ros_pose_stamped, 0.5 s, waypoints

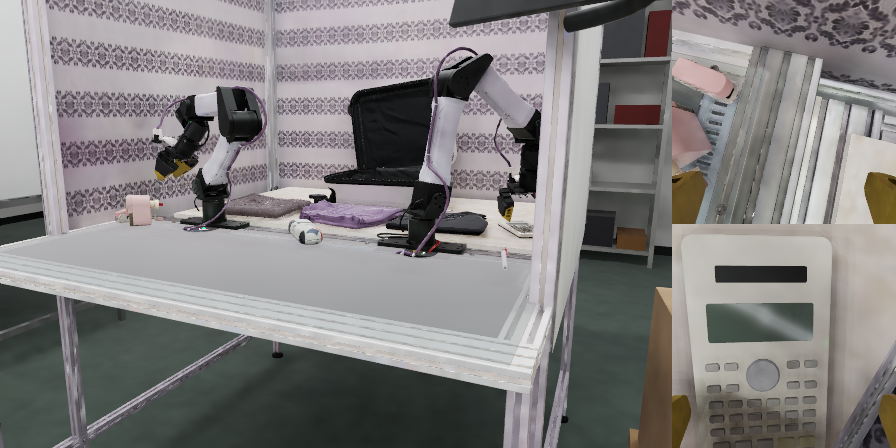R 287 -502 43, 30 5 -95, 47 -88 10, 93. L 26 488 129, -13 57 -81, 97 22 0, 79. Camera -1213 -687 312, 88 44 -20, 45 -89 0
right_pose: {position: {x: 0.2869, y: -0.5015, z: 0.0432}, orientation: {x: 0.957, y: 0.246, z: 0.155, w: 0.011}}
right_gripper: {position: 0.0930}
left_pose: {position: {x: 0.0260, y: 0.4882, z: 0.1292}, orientation: {x: -0.593, y: -0.745, z: -0.191, w: 0.241}}
left_gripper: {position: 0.0788}

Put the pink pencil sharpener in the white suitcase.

right_pose: {position: {x: 0.2868, y: -0.5014, z: 0.0431}, orientation: {x: 0.957, y: 0.246, z: 0.155, w: 0.011}}
left_pose: {position: {x: -0.0606, y: 0.4724, z: 0.1155}, orientation: {x: -0.381, y: -0.874, z: -0.118, w: 0.276}}
left_gripper: {position: 0.0778}
